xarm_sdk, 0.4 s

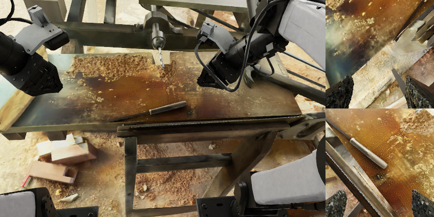R 295 -161 172, 28 43 -86, 78 -63 -6, 67. L 251 198 214, 29 -28 -92, -68 -73 1, 55. Camera -86 5 585, 57 -9 -82, -8 -100 5
right.set_servo_cartesian([294.5, -161.3, 172.0, -175.8, -30.6, 49.0])
right.set_gripper_position(608)
left.set_servo_cartesian([251.4, 197.5, 214.2, 179.6, -23.5, -42.9])
left.set_gripper_position(501)

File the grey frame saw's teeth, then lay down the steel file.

right.set_servo_cartesian([304.4, -111.7, 122.0, -177.0, -35.5, 73.1])
right.set_gripper_position(514)
left.set_servo_cartesian([241.4, 160.0, 185.6, 179.9, -25.3, -63.7])
left.set_gripper_position(372)
